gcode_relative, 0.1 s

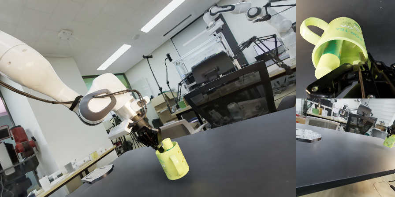R 595 -131 115, 22 -8 -97, 18 98 -4, 7. Camera 177 -497 281, 80 59 5, 55 -71 -44

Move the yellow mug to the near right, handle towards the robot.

G91 G1 X-6.7 Y-12.9 Z-1.7 A-0.1 B0.0 C-3.9 S0.0
